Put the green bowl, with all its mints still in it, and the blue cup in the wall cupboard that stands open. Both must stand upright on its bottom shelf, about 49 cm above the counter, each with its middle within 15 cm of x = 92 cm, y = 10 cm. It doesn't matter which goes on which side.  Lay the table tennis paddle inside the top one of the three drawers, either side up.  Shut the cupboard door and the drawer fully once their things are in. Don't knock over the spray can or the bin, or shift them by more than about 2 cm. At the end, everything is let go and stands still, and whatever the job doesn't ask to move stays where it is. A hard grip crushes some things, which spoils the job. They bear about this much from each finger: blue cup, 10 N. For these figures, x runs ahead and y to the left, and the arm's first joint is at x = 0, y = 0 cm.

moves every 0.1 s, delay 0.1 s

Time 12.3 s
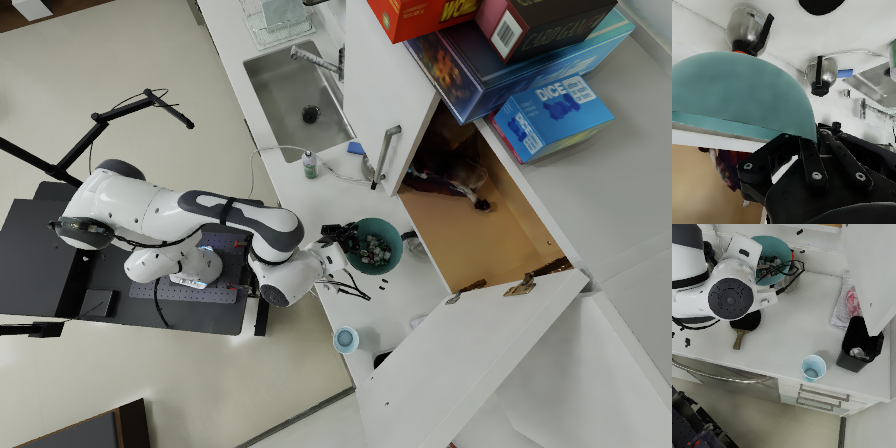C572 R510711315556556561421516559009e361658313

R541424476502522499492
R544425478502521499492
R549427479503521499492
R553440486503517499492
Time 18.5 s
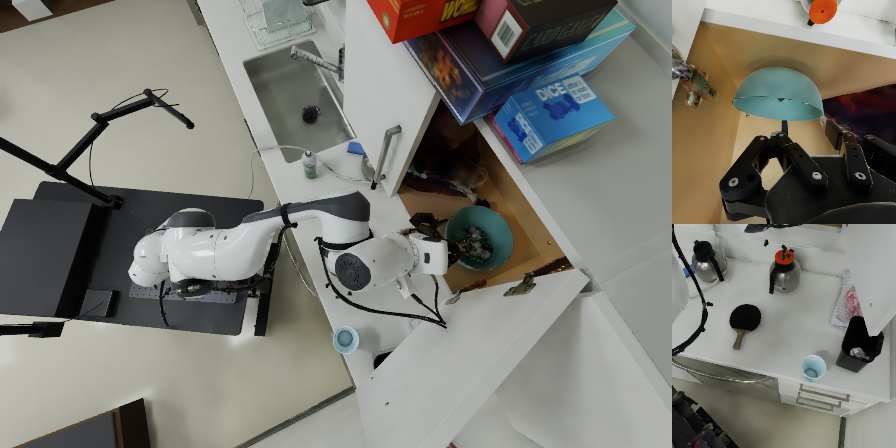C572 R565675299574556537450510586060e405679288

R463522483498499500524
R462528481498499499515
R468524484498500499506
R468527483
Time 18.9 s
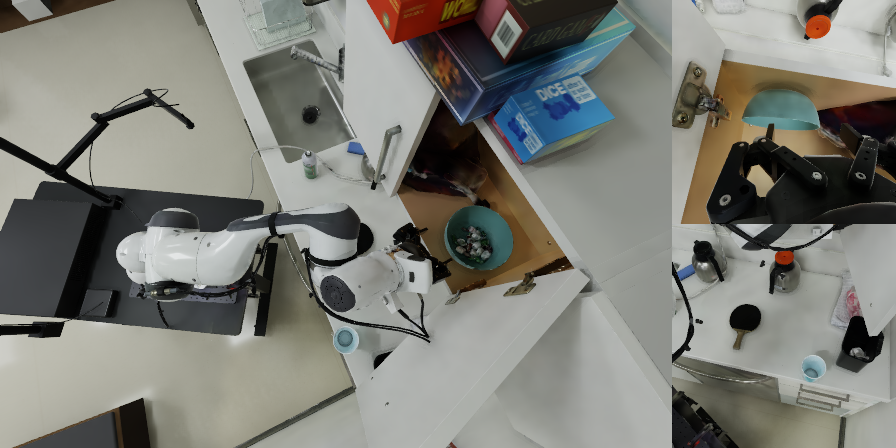C572 R558680292573557539448509585088e396673286

R468530483498500499500
R467534481
R471529484497501499500
R471530483497501499500
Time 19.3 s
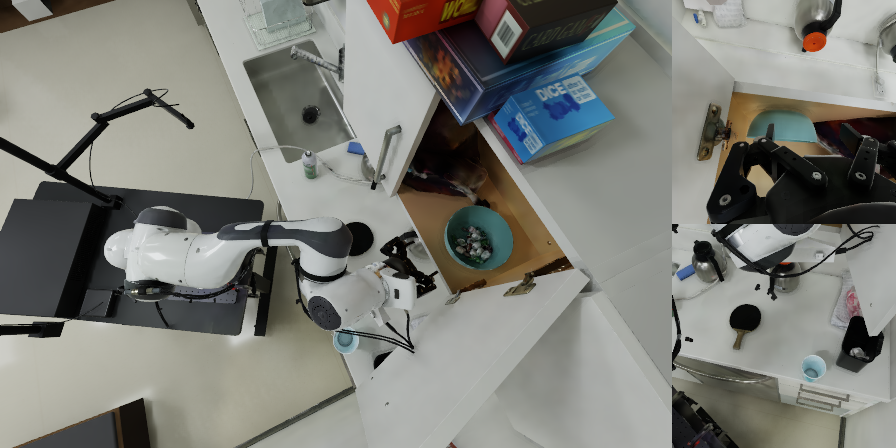C572 R551688286571557541447507584088e389669286

R471531484497501498500
R469535482498501498500
R473529485497502498500
R473531483497502499500
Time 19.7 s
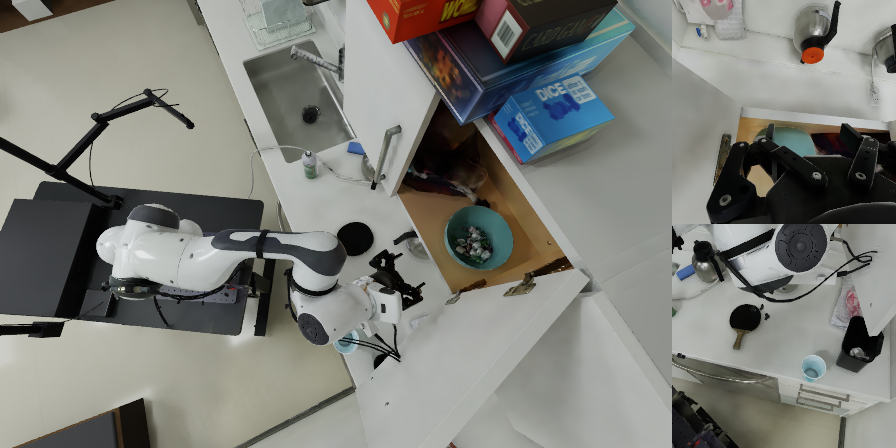C572 R545696280571557542446506584088e385666287

R472532483497502499500
R469535481497501499500
R473529484497501499500
R472530483497501499500
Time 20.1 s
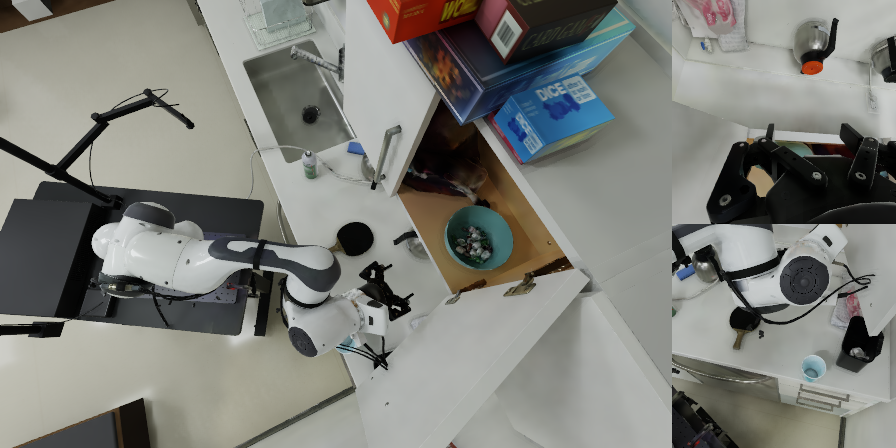C572 R538706274571557542446506584088e381664288

R471531483
R468535481
R471529485
R470531484498500500500
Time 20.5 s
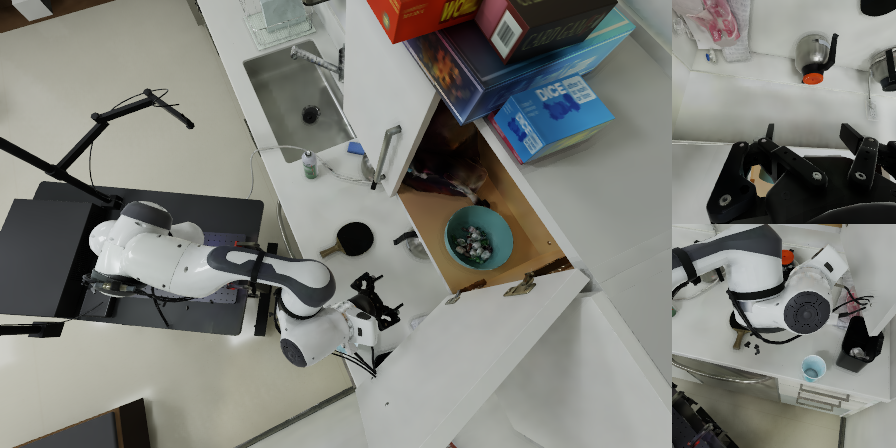C572 R534714269571557541446506584088e379664288

R469531483
R467535480
R471528484
R471529484498500500500
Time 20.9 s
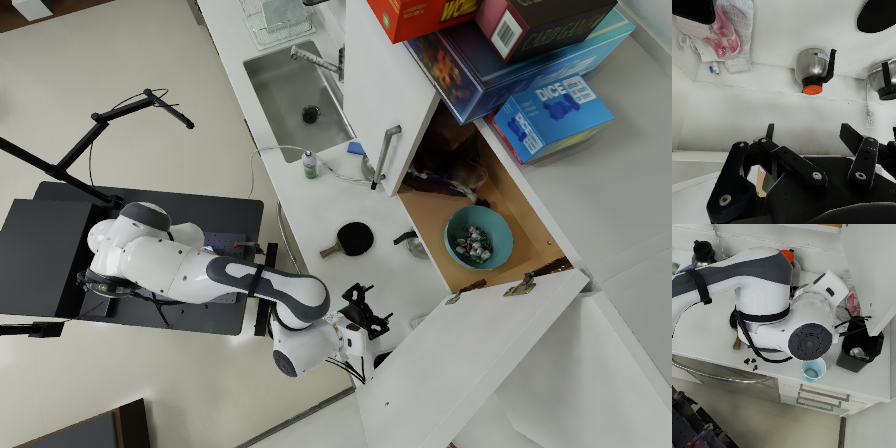C572 R528723263570558542446505584088e378663287

R470530484
R468534482499499500500
R472528486
R473529484
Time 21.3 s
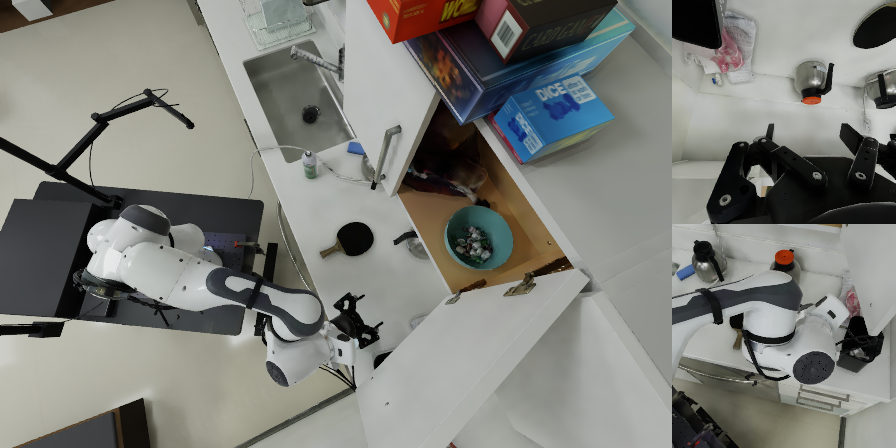C572 R522732257569559542445504584088e377663286

R474530484
R473535482
R477529485499500499500
R478531484
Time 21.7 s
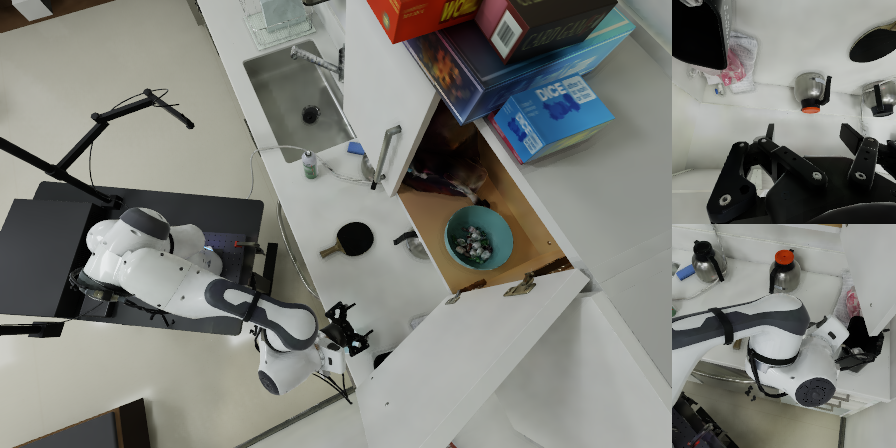C572 R514742251568560542445504584088e376664284

R478532483500499499500
R476536481
R480530485
R480531484
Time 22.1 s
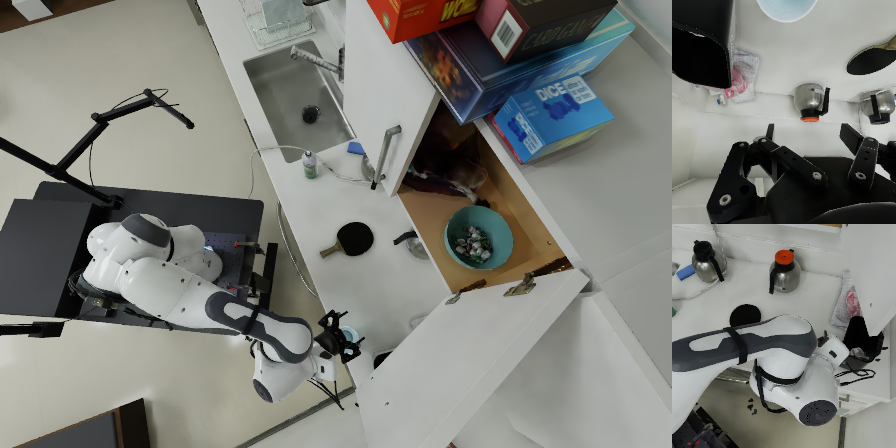C572 R510750246568560542445503583088e376665281

R480532484500499498500
R478535482
R481529485
R481531484500499499500
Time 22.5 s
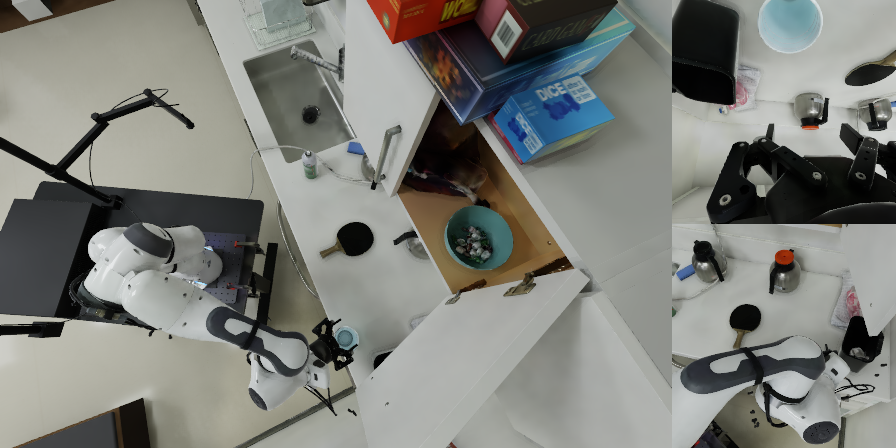C572 R505760240567560543445502583088e376666276

R480532484
R478536482
R480531486
R479532484
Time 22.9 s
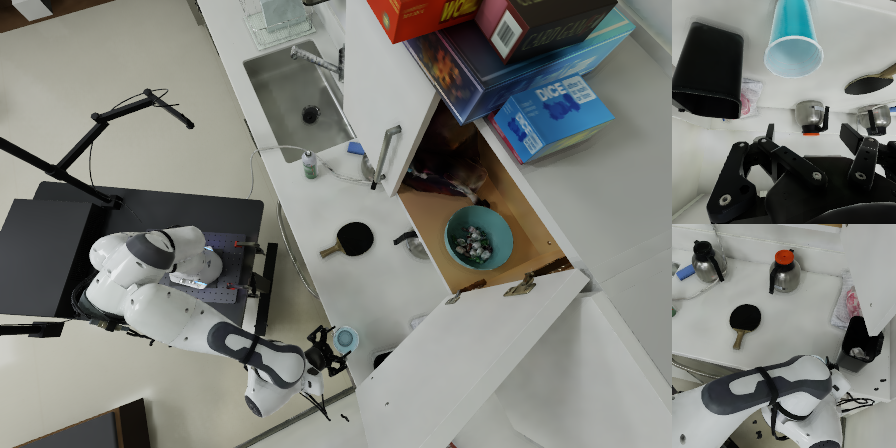C572 R500769235567560544445501583088e377669271

R479534484499498500500
R477537481e504511483
R481531485e503509486
R481532484
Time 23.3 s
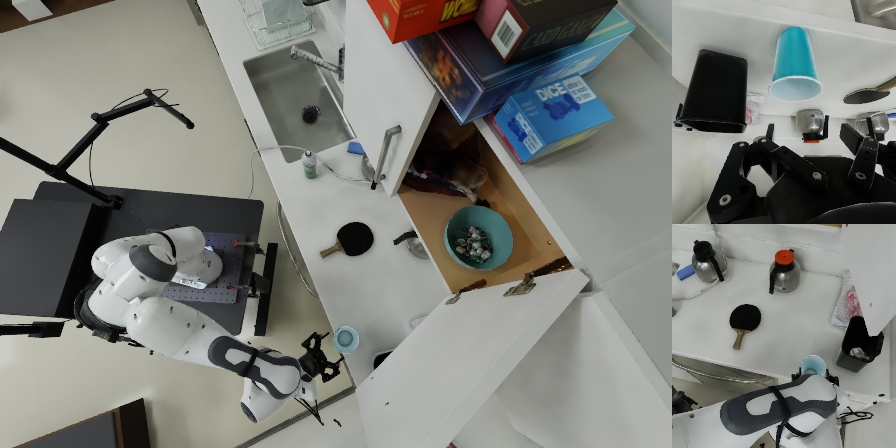C572 R494778229567560544445500583088e377672266

R484531485499498499500
R486530485
R487528485
R491520488499497499500
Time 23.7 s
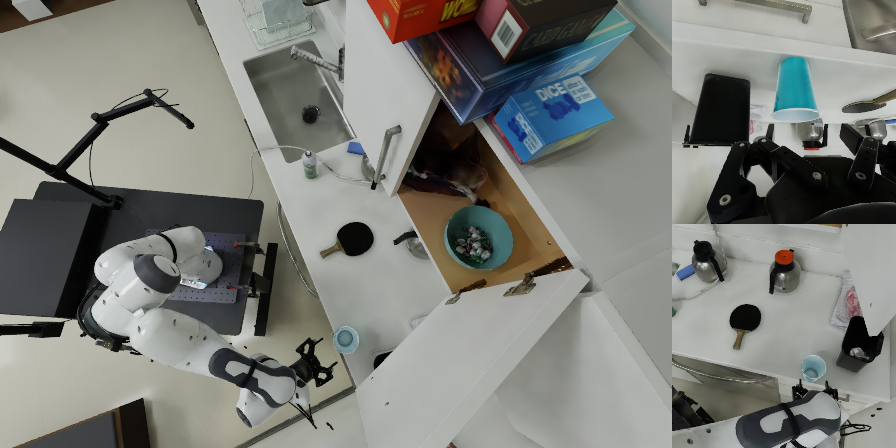C572 R489788225566561544445499584088e378675261

R493515490499497499500
R494512491499498499500
R494510492499498498500
R494510493498498498500
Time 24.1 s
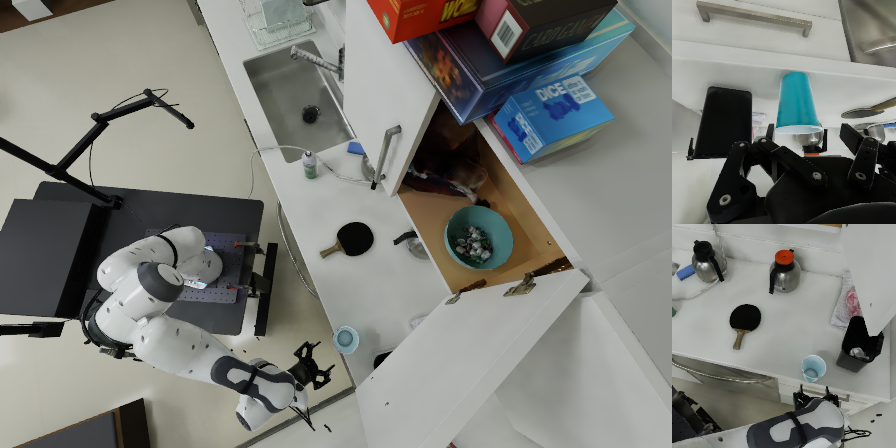C572 R487793222565561545444498583088e379678258

R494509493498498498500
R494508493499498498500
R494508493
R494507494
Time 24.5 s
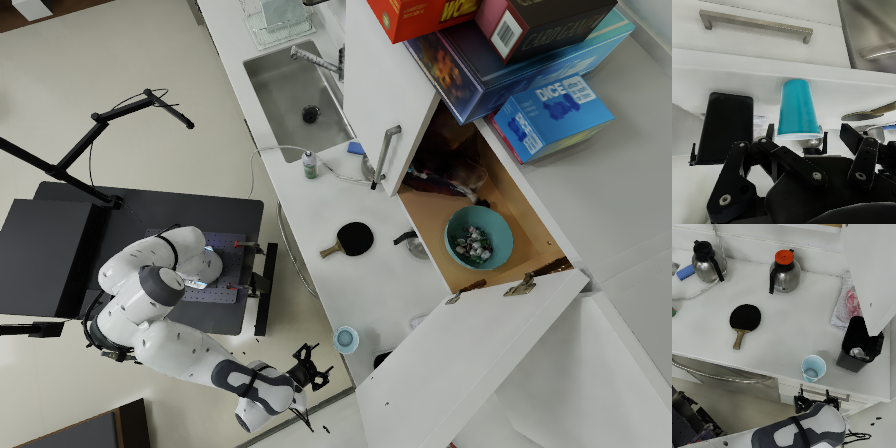C572 R485796220565561545444498583088e379680256

R495506495498498498500
R496503497498498498500
R498501498498498498500
R498500499
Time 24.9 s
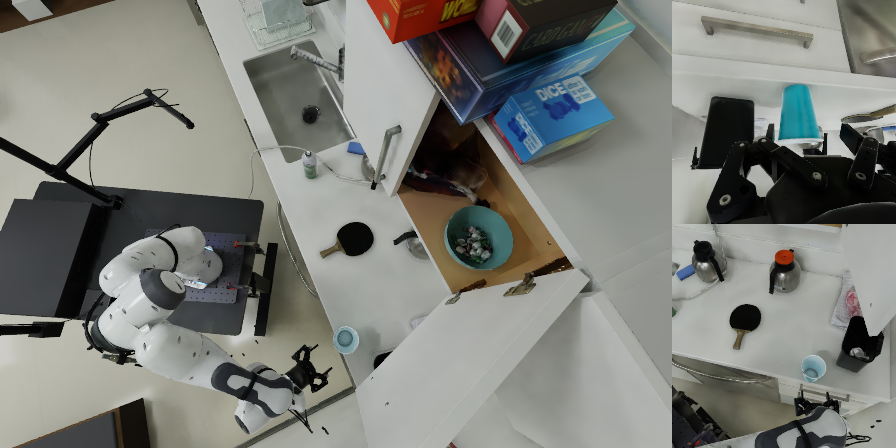C572 R485798219565561545444498583088e379680255

R498499499
R498499499
R498499499
hold
